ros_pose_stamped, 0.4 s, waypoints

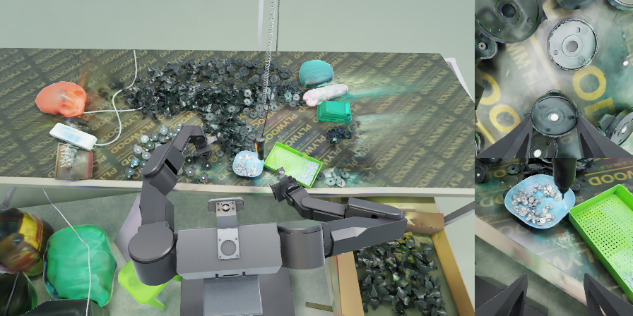R 340 -209 124, 67 32 -67, 43 -90 1, 54. L 573 105 28, 3 -11 -99, -97 -26 0, 41. Camera -172 -28 1278, 49 -2 -87, -6 -100 -2
right_pose: {position: {x: 0.3402, y: -0.2094, z: 0.1240}, orientation: {x: -0.890, y: -0.204, z: -0.398, w: 0.087}}
right_gripper: {position: 0.0540}
left_pose: {position: {x: 0.5733, y: 0.1049, z: 0.0280}, orientation: {x: 0.792, y: -0.607, z: 0.046, w: 0.036}}
left_gripper: {position: 0.0414}

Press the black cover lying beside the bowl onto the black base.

right_pose: {position: {x: 0.3405, y: -0.2097, z: 0.1240}, orientation: {x: -0.890, y: -0.204, z: -0.399, w: 0.086}}
right_gripper: {position: 0.0549}
left_pose: {position: {x: 0.5721, y: 0.1012, z: 0.0249}, orientation: {x: 0.789, y: -0.612, z: 0.044, w: 0.032}}
left_gripper: {position: 0.0308}
